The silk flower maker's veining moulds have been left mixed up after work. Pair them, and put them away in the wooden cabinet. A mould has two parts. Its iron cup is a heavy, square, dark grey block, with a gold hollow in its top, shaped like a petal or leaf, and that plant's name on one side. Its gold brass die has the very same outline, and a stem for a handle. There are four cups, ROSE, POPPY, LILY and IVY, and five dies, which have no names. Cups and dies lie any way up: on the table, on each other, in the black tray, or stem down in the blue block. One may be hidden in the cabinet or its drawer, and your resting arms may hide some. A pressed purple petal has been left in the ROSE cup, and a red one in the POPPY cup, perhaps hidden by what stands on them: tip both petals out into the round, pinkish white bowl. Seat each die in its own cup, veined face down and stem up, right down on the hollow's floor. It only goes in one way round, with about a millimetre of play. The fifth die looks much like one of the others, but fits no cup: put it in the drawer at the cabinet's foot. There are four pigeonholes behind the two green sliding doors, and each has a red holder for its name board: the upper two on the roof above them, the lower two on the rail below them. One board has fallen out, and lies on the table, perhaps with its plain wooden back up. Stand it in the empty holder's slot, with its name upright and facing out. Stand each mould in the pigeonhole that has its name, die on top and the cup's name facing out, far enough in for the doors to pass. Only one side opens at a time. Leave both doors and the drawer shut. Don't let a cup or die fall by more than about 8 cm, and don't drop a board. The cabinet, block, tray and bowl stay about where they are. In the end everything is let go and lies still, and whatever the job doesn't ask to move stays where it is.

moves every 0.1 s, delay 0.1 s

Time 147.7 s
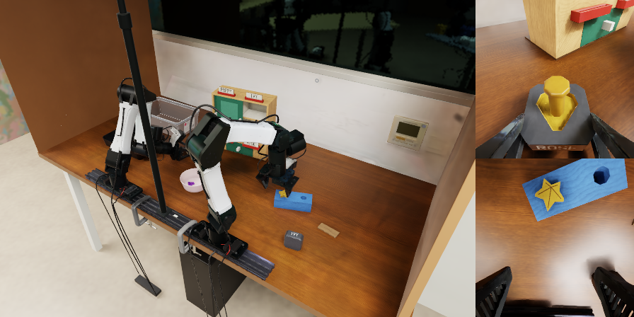C535 R533696478506599508584500446086 L442720585584536539542501409060

R524503470486491504505 L502474500502500498490
R525504467485491505505 L503465500503500497490
R523503471486492504500 L504462500504500496490
R522505469484492505500 L513455498505499495490
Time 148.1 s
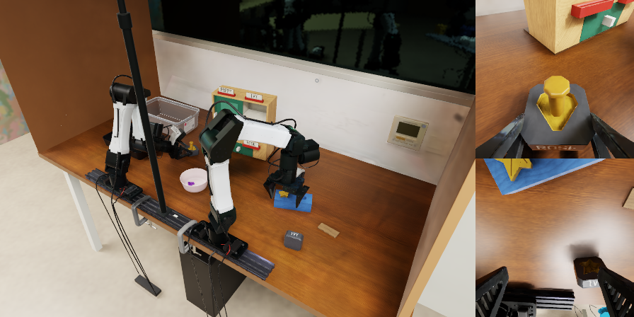C535 R538698468497600495587500450092 L441719584582543538543497410060

R523507466482492506500 L523449496505498494490
R520505473486493504500 L524449498507499492490
R518507473485493505500 L527449498506495492490
R517507471483492506500 L528453496502491495490
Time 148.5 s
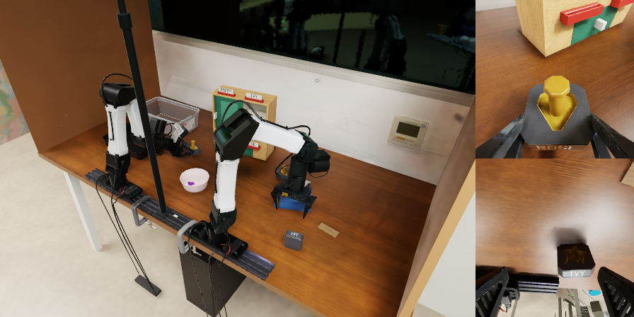C535 R542702458490597479589500455092 L444715580579549538545495411060

R516511472481493507500 L535452492501488496490
R512512475481493507500 L541444495504486494490
R510508483484494505500 L546438502506483491490
R510502490490495502500 L537438515509484487490
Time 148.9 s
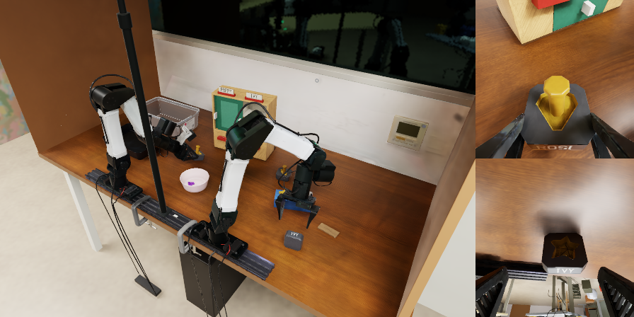C535 R544707451482591463591501459092 L450715568569563536551493414060

R510501494492495501500 L539437515509483486490
R509499497494496500500 L531442516509486486490
R508500498495496501500 L538441508509486486490
R508499500497497500500 L546438503508485486490
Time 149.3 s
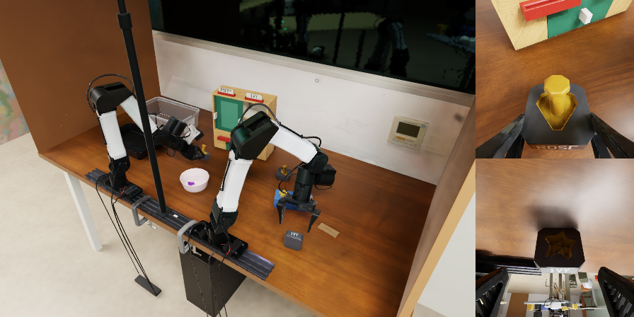C535 R544708448481588457592500461092 L456712566562566543559497419060

R508499501498498500500 L541439507509487484490
R508498501498498500500 L538439511509488482490
R507498501498498500500 L538445508508485484490
R505499501 L545446501508483486490
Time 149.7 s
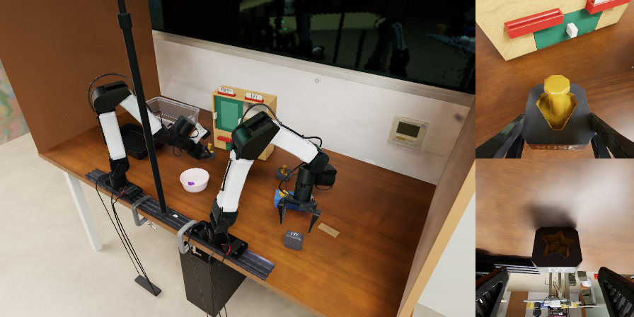C535 R545708448481587455592500461092 L464707562557565549565500424060

R503500501 L552446495508484485490
R502500501 L553445496509482484490
L551445498510479483490
L550445498511478483490
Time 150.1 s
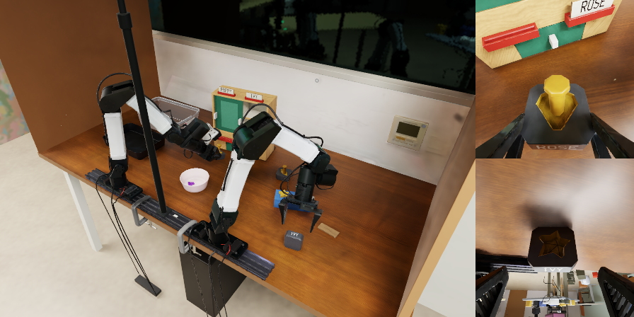C535 R546708448482587454593500462092 L475704555553565554569504428060

L538448504510481482490
L538447505512481480490
L540447504514479480490
L545448500515479480490
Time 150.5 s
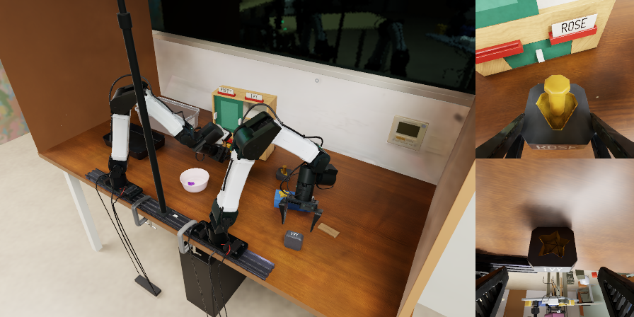C535 R546708448482587454593500463092 L486702551548561563576507435060

L545446500516479477490
L542445504518479475490
L528447510516481478490
L520450520512484481490
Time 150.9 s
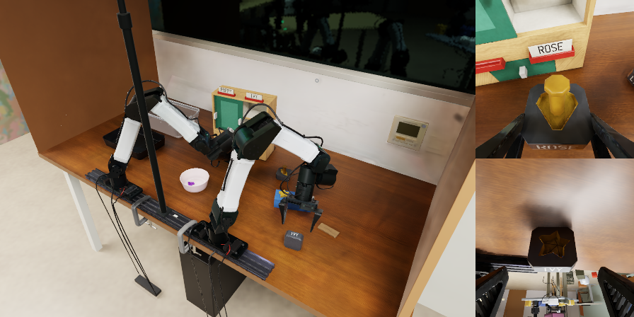C535 R546708448482587454593500463092 L499700547546551573582509443060

L516451527509486483490
L518452528508488483490
L516453529508489484490
L514455527507490485490
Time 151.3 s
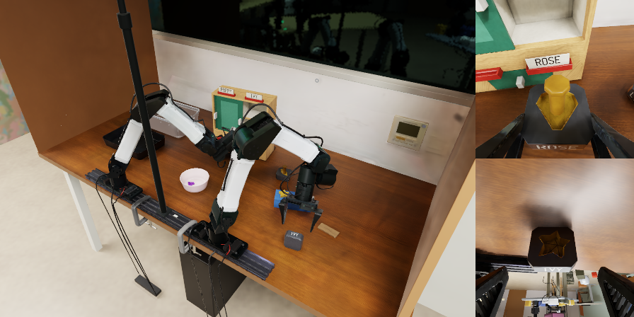C535 R546708448482587454593500463092 L503699550544546577585508447060

L513456524507491486490
L513456521507492485490
L514456519506493485490
L513456519506493486490
